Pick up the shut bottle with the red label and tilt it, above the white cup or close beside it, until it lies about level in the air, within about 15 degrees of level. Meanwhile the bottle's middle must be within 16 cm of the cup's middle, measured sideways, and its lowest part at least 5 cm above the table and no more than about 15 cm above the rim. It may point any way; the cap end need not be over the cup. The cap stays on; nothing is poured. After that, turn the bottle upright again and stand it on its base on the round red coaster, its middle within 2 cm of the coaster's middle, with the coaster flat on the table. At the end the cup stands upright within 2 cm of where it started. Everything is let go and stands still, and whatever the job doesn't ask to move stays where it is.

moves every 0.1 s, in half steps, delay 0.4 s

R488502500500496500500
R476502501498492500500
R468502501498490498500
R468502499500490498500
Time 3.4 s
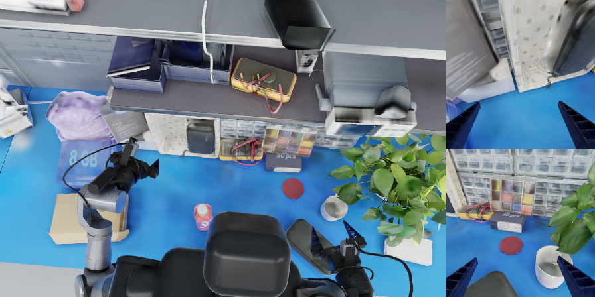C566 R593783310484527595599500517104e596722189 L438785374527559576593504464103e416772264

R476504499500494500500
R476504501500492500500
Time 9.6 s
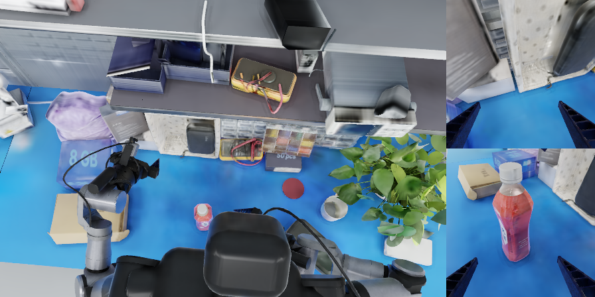C566 R509797313420542543547500588104e623744259 L438785374527559576593504464103e416772264

R488502502
R490502502500496500500
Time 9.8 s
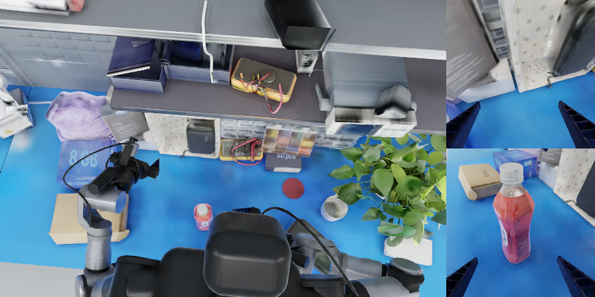C566 R508798314420542542546500589104e623745260 L438785374527559576593504464103e416772264

R490504502
R492504502
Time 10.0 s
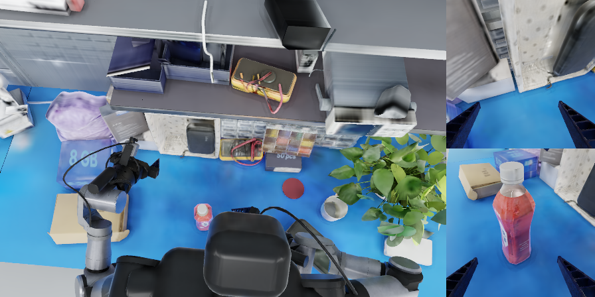C566 R508798314419542542546500589104e622745261 L438785374527559576593504464103e416772264

R490504502
R490504502500498500500
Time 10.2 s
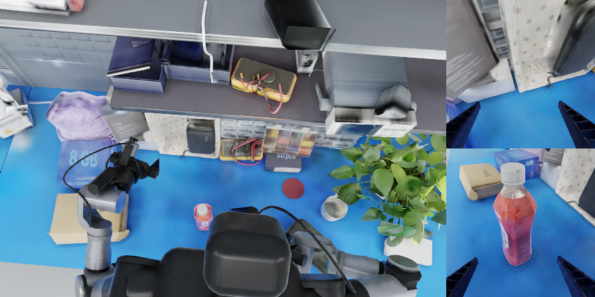C566 R506798314419542541545500589104e622746262 L438785374527559576593504464103e416772264

R492502502
hold
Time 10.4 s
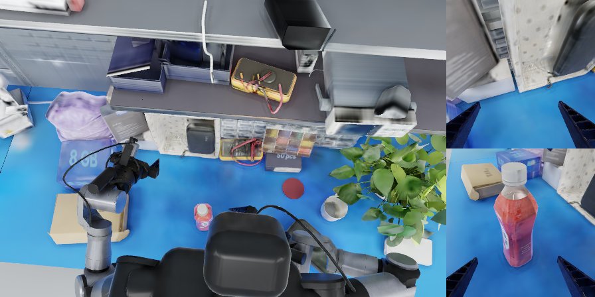C566 R506799314419542540544500590104e621746263 L438785374527559576593504464103e416772264

hold
hold
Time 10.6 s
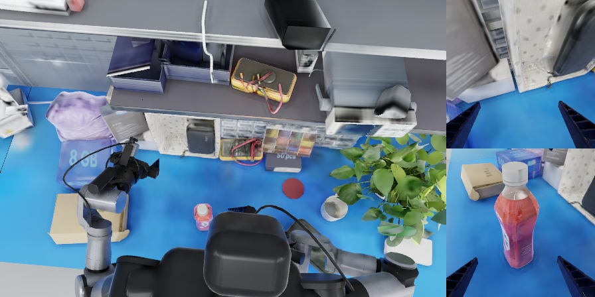C566 R505799315419542540544500590104e621747264 L438785374527559576593504464103e416772264

hold
R490506504
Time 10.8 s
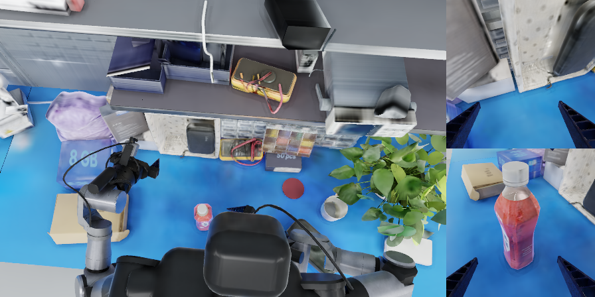C566 R504799315418542540544500590104e621747265 L438785374527559576593504464103e416772264

R480512509
R476514511
R478514513
R478514513
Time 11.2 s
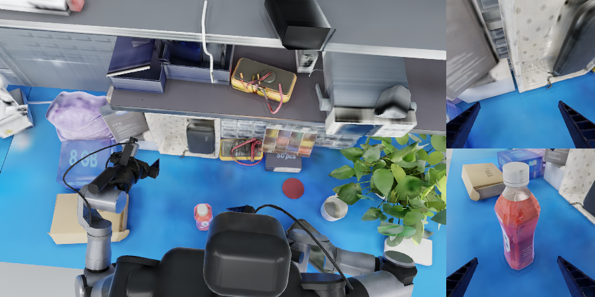C566 R504799315418542539543500590104e620747265 L438785374527559576593504464103e416772264

R478514513
R478514511
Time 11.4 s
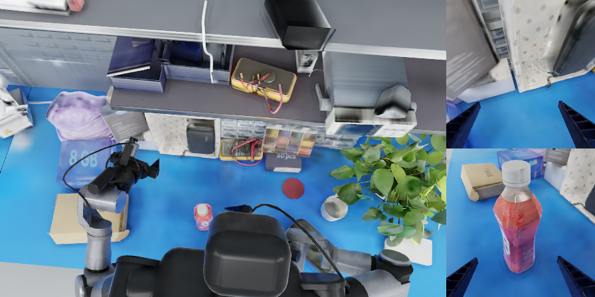C566 R501801316418542539543500590104e618750266 L438785374527559576593504464103e416772264

R478514511
R488508506
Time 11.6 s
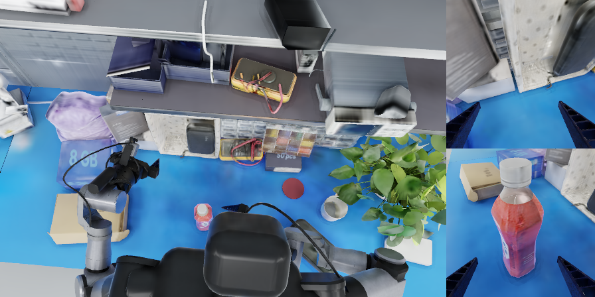C566 R499802317418542539543500590104e616752268 L438785374527559576593504464103e416772264

R490506506
R486508508
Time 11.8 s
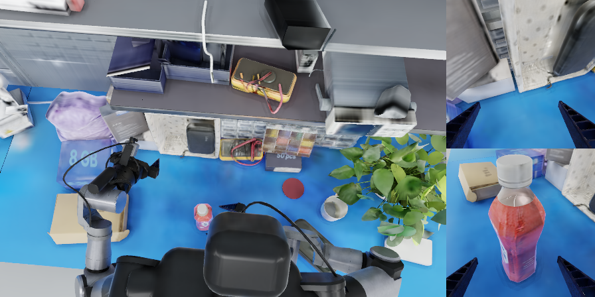C566 R497803318418542539543500590104e614754269 L438785374527559576593504464103e416772264

R482510509
R486508506
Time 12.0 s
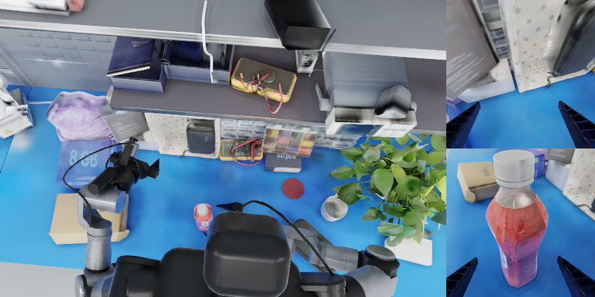C566 R495804319418542539543500590104e613755270 L438785374527559576593504464103e416772264

R488508506
R488506506
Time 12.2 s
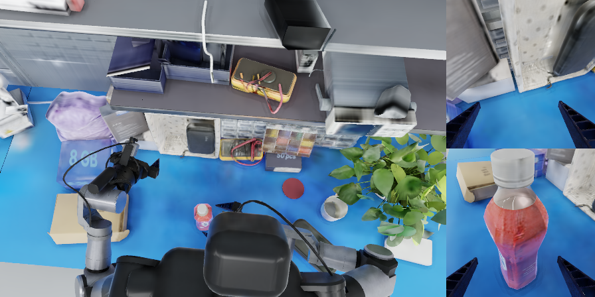C566 R494805320418542539543500590104e611756271 L438785374527559576593504464103e416772264

R488506506
R490506504
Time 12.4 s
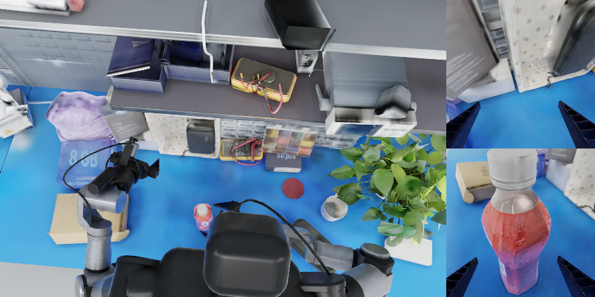C566 R492806321418542539543500590104e610758272 L438785374527559576593504464103e416772264

R492506504
R492506504
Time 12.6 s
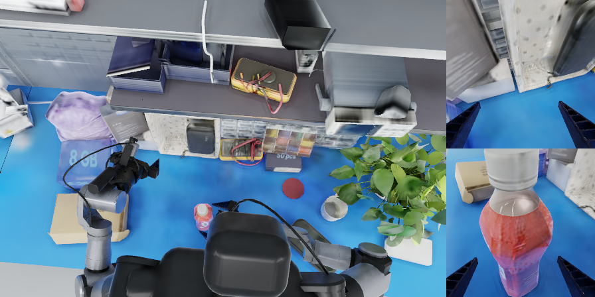C566 R491807321418542539543500590104e609758272 L438785374527559576593504464103e416772264

R492504504
R492504504
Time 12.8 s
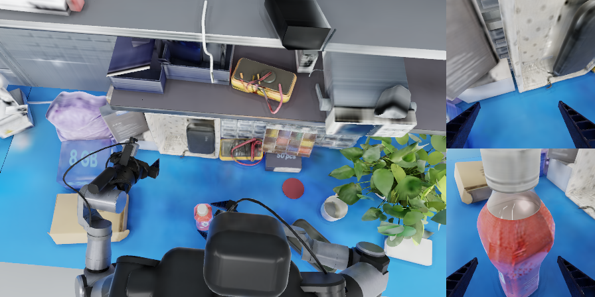C566 R490807322418542539543500590104e608759273 L438785374527559576593504464103e416772264

R492504504
R492504504
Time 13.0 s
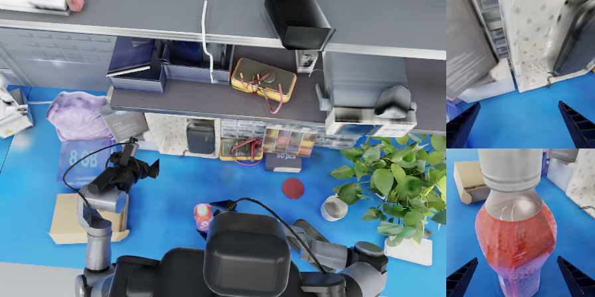C566 R489808322418542539543500590104e607760273 L438785374527559576593504464103e416772264

R492504504
R492504504
